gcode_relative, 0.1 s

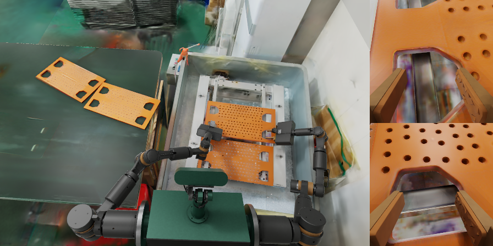R 583 -463 5, 28 68 -68, 96 -26 13, 42. L 629 -117 3, 76 -23 -61, -27 -96 2, 40. Camera -113 49 1237, 52 1 -85, 3 -100 1

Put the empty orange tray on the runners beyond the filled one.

T1 G91 G1 X0.4 Y0.4 Z-0.2 A-0.2 B0.1 C0.2 S72.0
T2 G91 G1 X0.8 Y0.4 Z-2.4 A-0.4 B0.1 C-0.1 S71.9
